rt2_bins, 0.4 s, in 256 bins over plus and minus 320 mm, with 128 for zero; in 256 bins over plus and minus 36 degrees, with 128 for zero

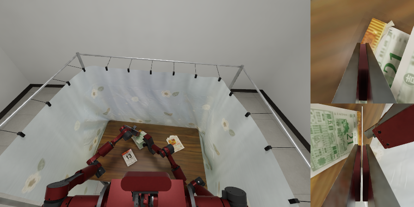R 530 52 130, 68 51 -53, 42 32 85, 1. L 657 148 57, 45 -26 -85, -49 -87 1, 0. Camera -66 -11 1236, 69 -2 -72, 0 -100 3

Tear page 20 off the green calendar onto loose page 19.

0 129 126 129 131 129 126 255 128 128 128 128 127 127 255
